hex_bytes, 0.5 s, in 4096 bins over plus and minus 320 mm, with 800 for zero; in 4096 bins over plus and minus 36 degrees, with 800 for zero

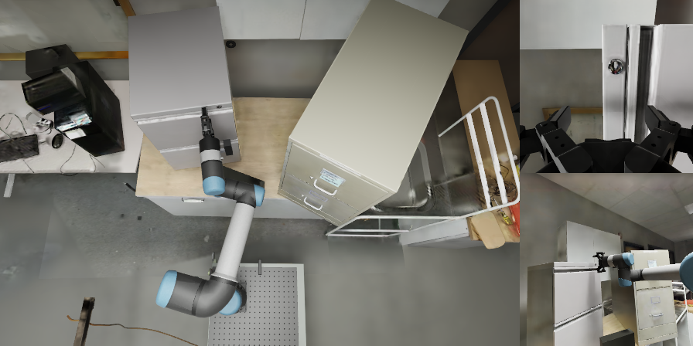R -199 1047 560, -15 0 99, 0 100 0, 85. Camera 1720, 0 95 30, 100 0 0

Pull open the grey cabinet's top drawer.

801801885800800800000
